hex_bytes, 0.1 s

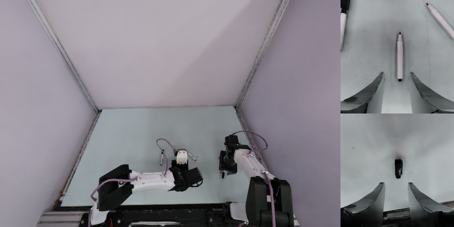R 273 814 302, 5 99 15, 96 0 -28, 34. L 22 810 323, -3 58 81, 100 2 2, 34. Camera 864, -3 74 68, 100 3 0

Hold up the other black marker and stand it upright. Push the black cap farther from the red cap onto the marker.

8008098368008008009F37FA80B82D8008008009FD
